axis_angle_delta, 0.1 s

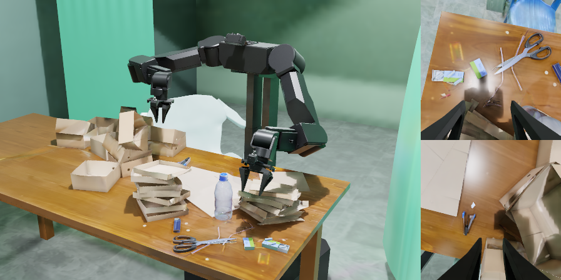R 382 -173 233, 11 1 -99, 51 -86 4, 25. L 546 442 166, 51 10 -86, 31 -95 7, 55. Camera 1661 1268 843, -70 -63 -34, -67 74 0

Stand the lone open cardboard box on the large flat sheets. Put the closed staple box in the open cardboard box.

right position: 4.1 -0.3 -0.8; rotation: -0.53 0.79 -0.30 3.5; gripper: 2.6
left position: 1.0 -0.6 -2.7; rotation: -0.13 0.10 0.99 4.6; gripper: 5.6
